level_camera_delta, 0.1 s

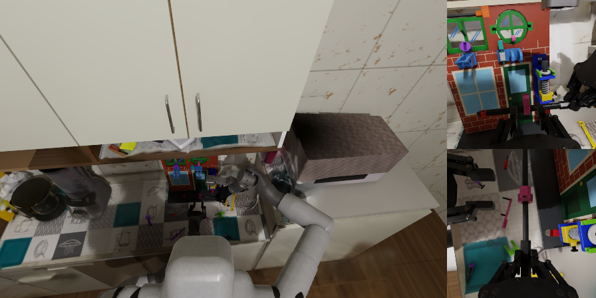R -10 1058 551, -51 85 9, 7 -7 100, 15. L -100 1035 506, 7 -5 100, 100 2 -7, 30. Camera 1231, 2 77 63, 100 -2 0

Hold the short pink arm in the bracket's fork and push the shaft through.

R500500500500500500485 L502502515500500498501
